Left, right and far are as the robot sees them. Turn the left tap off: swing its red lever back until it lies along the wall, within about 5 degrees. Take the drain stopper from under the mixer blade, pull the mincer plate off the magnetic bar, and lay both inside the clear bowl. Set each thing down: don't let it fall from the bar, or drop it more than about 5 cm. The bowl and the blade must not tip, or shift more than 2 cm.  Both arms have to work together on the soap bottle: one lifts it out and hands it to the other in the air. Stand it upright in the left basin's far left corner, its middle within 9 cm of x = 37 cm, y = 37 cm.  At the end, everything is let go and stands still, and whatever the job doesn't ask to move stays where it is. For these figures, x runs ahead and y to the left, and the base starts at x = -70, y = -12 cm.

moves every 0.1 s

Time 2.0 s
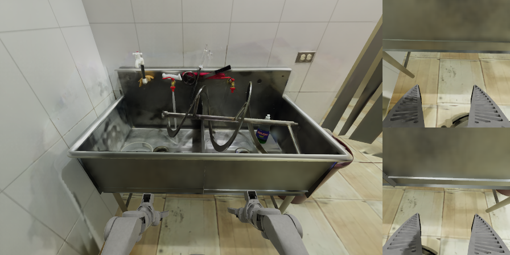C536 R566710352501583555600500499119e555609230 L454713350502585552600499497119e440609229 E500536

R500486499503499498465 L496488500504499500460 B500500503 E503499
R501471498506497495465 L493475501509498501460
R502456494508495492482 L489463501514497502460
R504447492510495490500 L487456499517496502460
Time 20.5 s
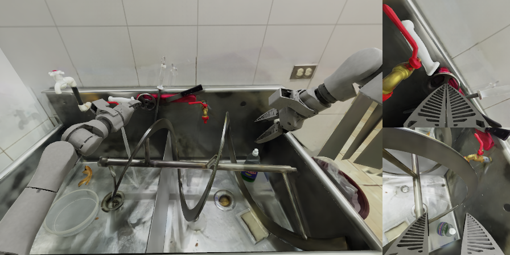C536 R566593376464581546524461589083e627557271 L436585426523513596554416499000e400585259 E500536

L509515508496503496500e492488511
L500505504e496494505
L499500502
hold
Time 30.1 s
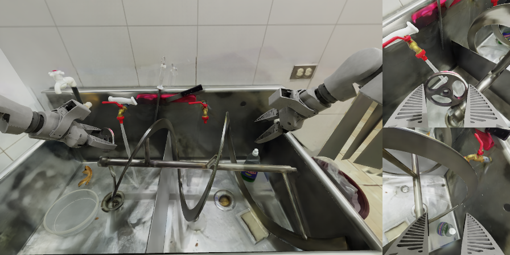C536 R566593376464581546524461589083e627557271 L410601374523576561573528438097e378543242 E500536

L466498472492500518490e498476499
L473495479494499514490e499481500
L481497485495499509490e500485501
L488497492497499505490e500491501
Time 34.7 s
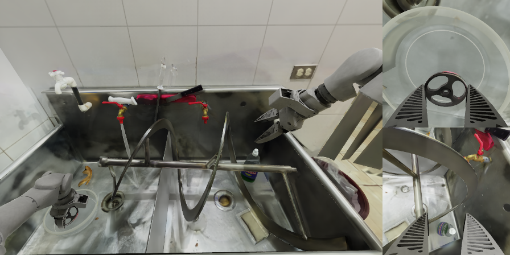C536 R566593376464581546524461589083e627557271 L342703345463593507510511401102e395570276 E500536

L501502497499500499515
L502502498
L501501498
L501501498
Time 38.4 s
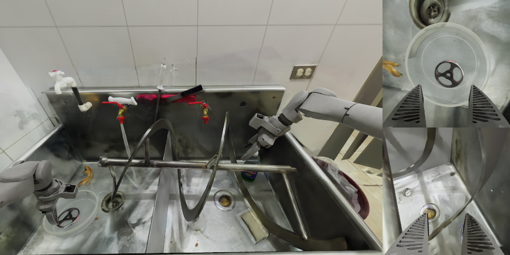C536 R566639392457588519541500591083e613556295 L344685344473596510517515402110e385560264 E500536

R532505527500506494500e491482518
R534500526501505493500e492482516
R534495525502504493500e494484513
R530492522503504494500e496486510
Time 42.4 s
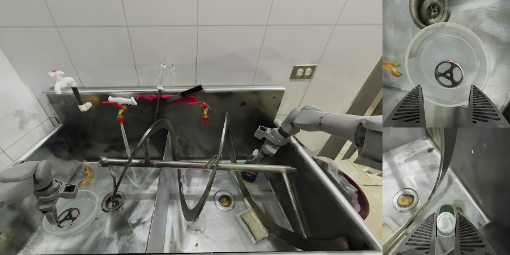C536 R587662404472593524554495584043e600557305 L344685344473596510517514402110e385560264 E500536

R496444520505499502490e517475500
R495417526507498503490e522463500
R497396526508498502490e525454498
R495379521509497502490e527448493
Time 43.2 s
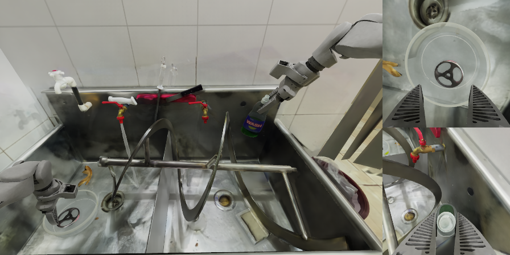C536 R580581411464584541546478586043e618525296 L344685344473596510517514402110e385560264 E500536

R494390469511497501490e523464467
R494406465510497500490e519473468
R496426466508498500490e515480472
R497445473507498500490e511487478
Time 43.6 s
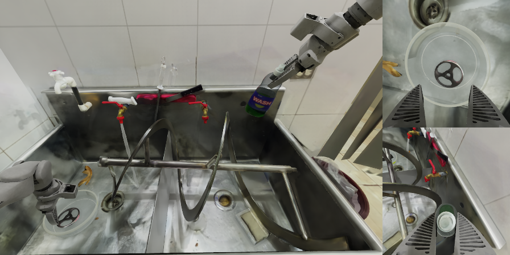C536 R577548398462578549543468585043e625515286 L344685344473596510517514402110e385560264 E500536

R499467483505499500490e507493486
R500486492e503497493
R501495498
R501498499
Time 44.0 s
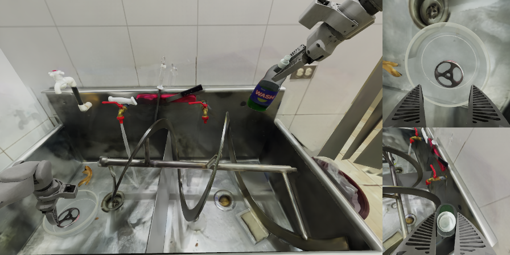C536 R577542395461577551542465584043e627513283 L344685344473596510517514402110e385560264 E500536

hold
hold
R494498500e498497502
R476493505501496499490e494492509
R450485510504492498490e488485517
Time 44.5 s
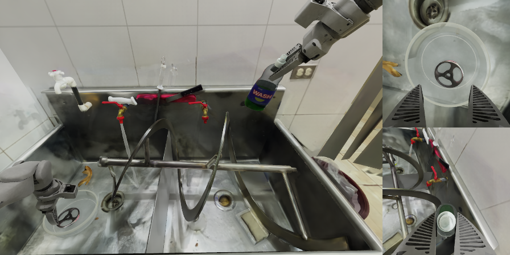C536 R574542396461577551541465584043e626512284 L344685344473596510517514402110e385560264 E500536

R427479512506488497490e481478523
R407476510507485496490e474471527
R391476504508483496490e466465530
R383478497509483495490e460462529
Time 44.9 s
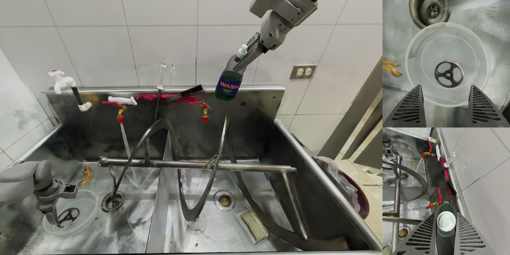C536 R541534400455574550524456587043e616502294 L344685344473596510517514402110e385560264 E500536

R379484487509483494490e453460526
R380493477508483493490e448459522
R387501469507484492490e445461517
R398509466507486492490e444465512
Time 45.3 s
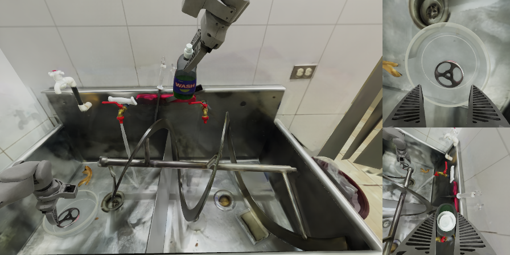C536 R495532392451573547501447585043e597487303 L344685344473596510517514402110e385560264 E500536

R412514466506489493490e446469506
R428518468505491493490e451474502
R444518473505492494490e458480499
R460515481504495495490e468486498
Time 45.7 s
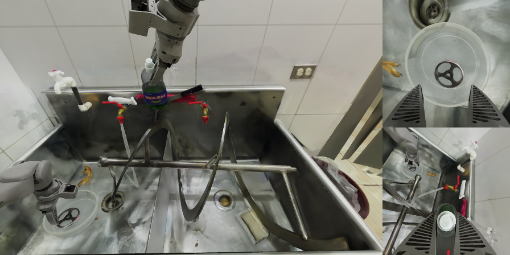C536 R465539379452575545485442580043e578477305 L344685344473596510517514402110e385560264 E500536

R476509488503497497490e480492498
R490503495e492496499
hold
hold
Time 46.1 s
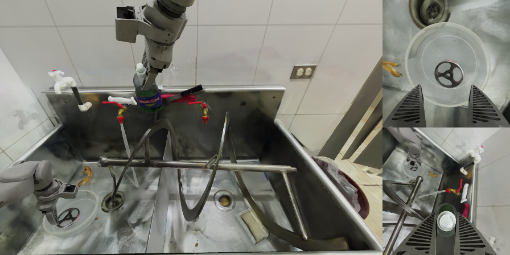C536 R461541377452575546482441578043e574475304 L344685344473596510517514402110e385560264 E500536

hold
hold
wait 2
L503496505501500499500e500499500
L512486520505499496500e498496500
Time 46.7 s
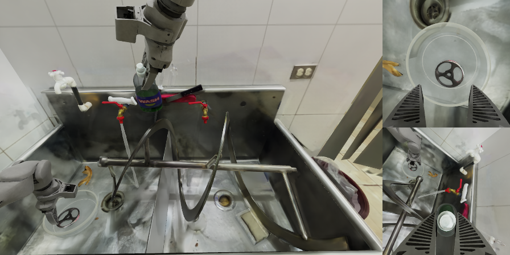C536 R461541377452575546482441578043e574475304 L343685344473596510517515403110e385560264 E500536

L526470540510498492500e497492500
L538452558514497489500e495487499
L550434569517497485500e494484499
L560414575519499483500e493481498
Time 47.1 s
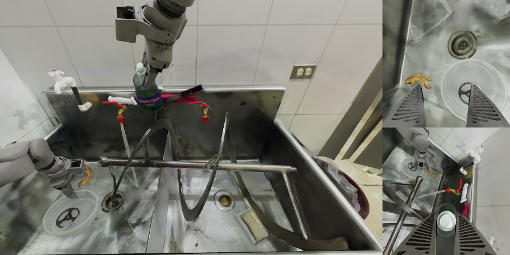C536 R461541377452575546482441578043e574475304 L361663369491595530526531409110e383554264 E500536

L569397573520501481500e493479496
L578382566521503480500e493478494
L585372553520506480500e493477493
L590368534518509482500e494476492
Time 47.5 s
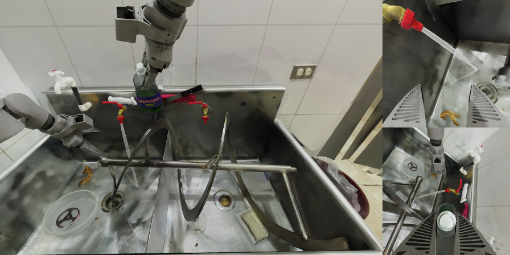C536 R461541377452575546482441578043e574475304 L389622392516584553533545417110e381547262 E500536

L591369515516512483500e495477491
L591377496514514486500e495478491
L586391481511515489500e496480491
L580409469508515491500e497482492
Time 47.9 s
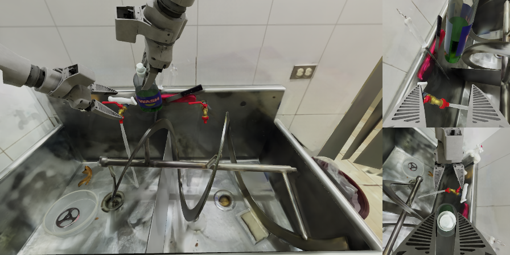C536 R461541377452575546482441578043e574475304 L430567392546564562529555422110e379538258 E500536

L569425464507514494500e498485491
L556445463505512496500e498488492
L541464469503509498500e499491494
L524482480501506499500e500495497
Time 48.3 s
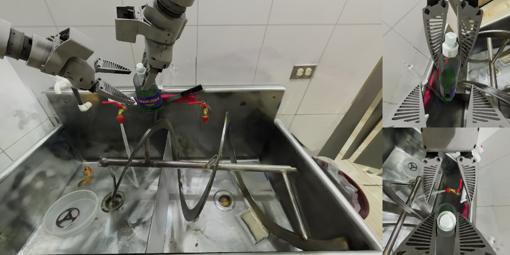C536 R461541377452575546482441578043e574475304 L450546379559557558521559422110e378533255 E500536

L510494491e500497499
L503498497
L502499498
L502499499
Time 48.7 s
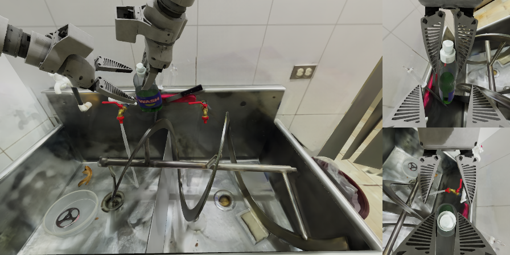C536 R461541377452575546482441578043e574475304 L451545378560556557520559421110e378533255 E500536

L502500499
L502500499
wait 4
L503503503e500500502
L510511512e501503510
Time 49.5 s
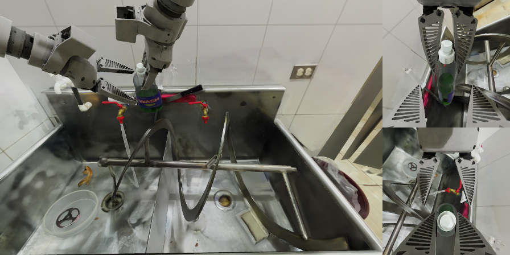C536 R461541377452575546482441578043e574475304 L452546378560557557519558421110e378533255 E500536

L519518521500500499500e503506519
L525518526e504508524
L525513523e505506523
L519505515502501499500e504504516
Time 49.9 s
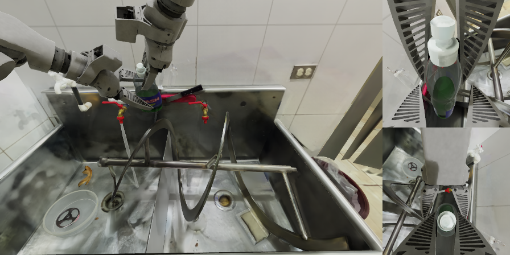C536 R461541377452575546482441578043e574475304 L461556386560557556519557420110e379535264 E500536

L508498507e502501507
L500497504
L498499502
L498500502
L499500502
L499500501
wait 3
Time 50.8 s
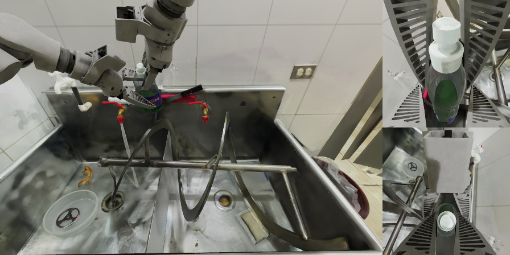C536 R461541377452575546482441578043e574475304 L464556388561556556519558421110e380535266 E500536

L499500501500500500460
L499500500500500500460
L500500500500500500460
L501500500500500500460
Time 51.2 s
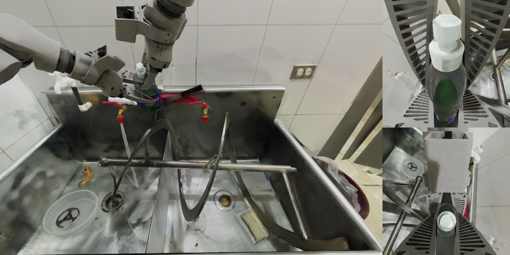C536 R460541377452575546482440578043e574475304 L463556388561556556519558421060e380535266 E500536

L500499500500500500460
L500499500500500500460
L500499500500500500460
L500499499500500500460
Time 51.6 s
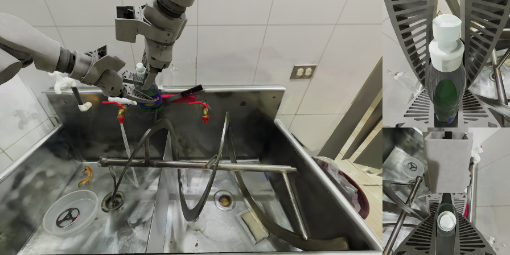C536 R461541377452575546482440578043e574475304 L463556388561556556519558421059e380535266 E500536

L500499499
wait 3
R500500500500500500540
R501500500500500500540
R501500500500500500540
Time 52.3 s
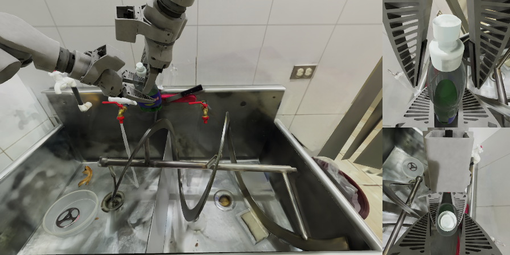C536 R461541377452575546482440578073e574475304 L463556388561556556519558421059e380535266 E500536

R500500500499500500521
R500500500500500500511
R500500501500500500505
hold
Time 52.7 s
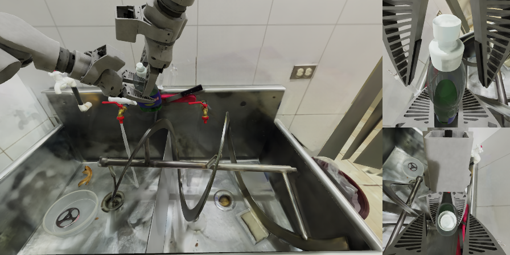C536 R461541377452575546482441579092e574475304 L463556388561556556519558421059e380535265 E500536

hold
hold
R504488495
R508477490
R511467488
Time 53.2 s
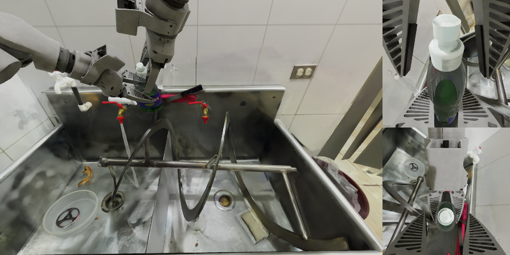C536 R463536375452575545482441579092e575473302 L463556388561556556519558421059e380535265 E500536

R511466487
R511467487
R510467486
R506478491
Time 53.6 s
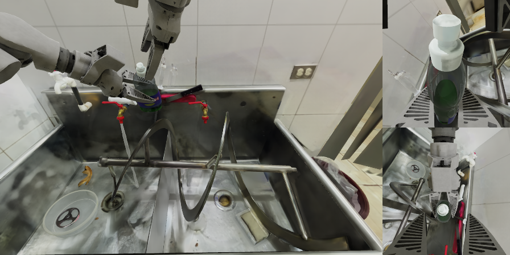C536 R467525371452575545482441579092e578468297 L463556388561556556519558421059e380535265 E500536

R502489496
R500497499
R500497499
R500497499
R500498498
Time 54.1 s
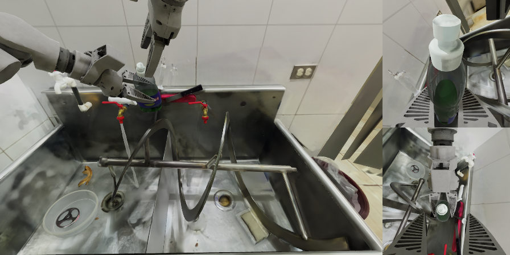C536 R467524370452575546482441579092e579468296 L463556388561556556519558421059e380535265 E500536

hold
hold
hold
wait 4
R503505499497500501500e502503502
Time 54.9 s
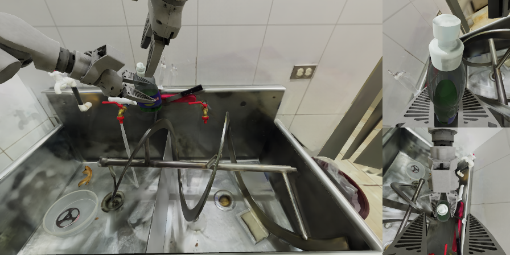C536 R467524370452575545482441579092e580469297 L463556388561556556519558421059e380535265 E500536

R512520495490502502500e510512509
R525543486479505505500e521527517
R536563475468508507500e533542522
R544576461459510509500e542556523
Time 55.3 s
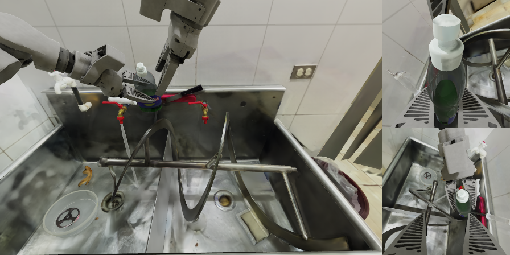C536 R477541362449583523492468595092e589480302 L463556388561556556519558421059e380535265 E500536

R547579446453511511500e548568518
R549576432448512513500e553578509
R547564421445513514500e553583497
R544548415444513514500e550583484
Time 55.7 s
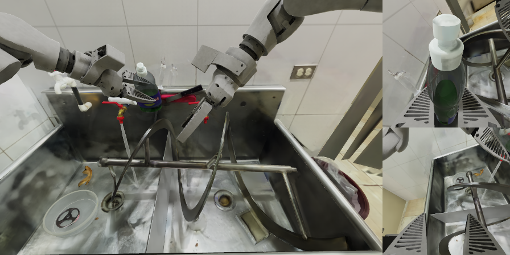C536 R493564338437575481506529596092e606504305 L463556388561556556519558421059e380535265 E500536

R540531416446512514500e546578471
R537515424448512514500e541570460
R534501436452513514500e535558453
R530493449458512512500e529545451
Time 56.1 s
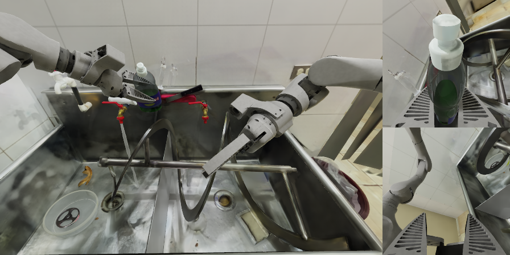C536 R509569305418531451506589546092e623532290 L463556388561556556519558421059e380535265 E500536

R525489463466510510500e521533456
R519490475475508508500e514522465
R512494485484505505500e509512477
R505498494493502502500e503505490
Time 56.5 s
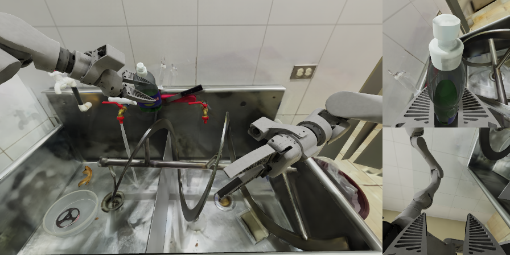C536 R515566296412509453500598518092e628540278 L463556388561556556519558421059e380535266 E500536

R501500498
hold
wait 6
R499507501501500499500e500501500
R498527503504500495500e498503503
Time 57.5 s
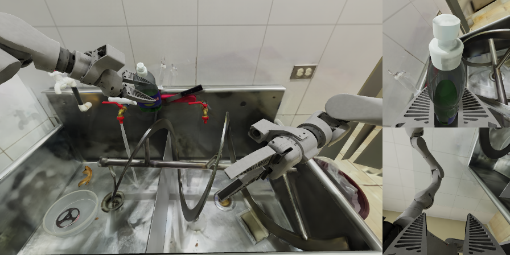C536 R515568296412509453501599517092e628541278 L463556388561556556519558421059e380535266 E500536

R497556507508500490500e496507506
R497583511512500485500e494512509
R498604515516499482500e491516511
R501619519519498480500e488520513
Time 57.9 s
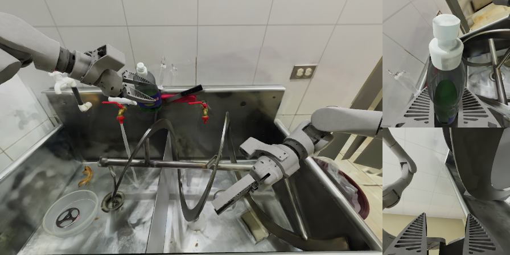C536 R515602301417536457521591535092e626546281 L463556388561556556519558421059e380535265 E500536

R504627524521498479500e486524513
R507630529523497480500e484528511
R508627534525497481500e482532509
R504619537527497482500e481534506
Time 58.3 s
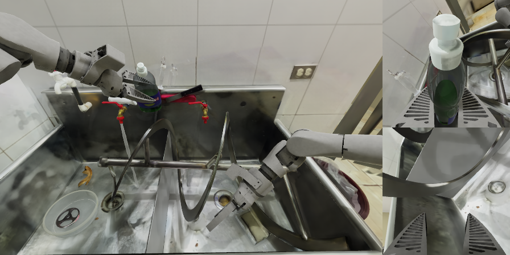C536 R518647313431567471541568560092e620555285 L463556388561556556519558421059e380535265 E500536

R499606539528497484500e480535504
R491589541527497488500e478535501
R484573539526497491500e478535498
R478557536525498494500e479533495
